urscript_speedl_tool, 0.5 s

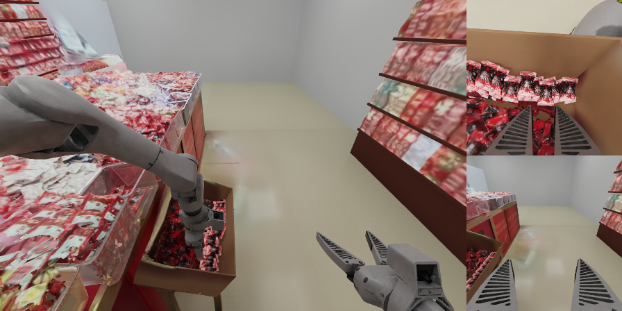R 288 447 293, -1 37 93, 100 -1 2, 119. L -122 697 394, 1 100 0, 8 0 -100, 41. Base. Camera 550, 0 55 83, 100 0 0

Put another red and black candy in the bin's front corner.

speedl(in_tool([0.000, 0.000, 0.000, 0.00, 0.00, 0.00]), a=5) # right
rq_move(2) # right
speedl(in_tool([0.008, 0.001, 0.020, 0.01, -0.02, 0.02]), a=5) # left
rq_move(167) # left
set_base([0.000, 0.000, 0.000])
